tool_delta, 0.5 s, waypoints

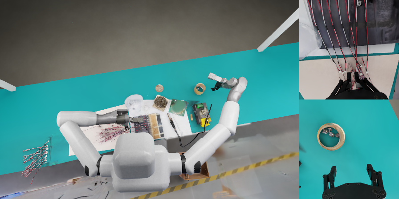R 515 1089 525, -12 89 43, 45 -34 83, 71. L -192 1179 203, -2 100 -1, 18 -1 -98, 8. Camera 1254, -1 94 34, 100 1 0

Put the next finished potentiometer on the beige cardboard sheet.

R500500500500500500501 L677533514502504502499
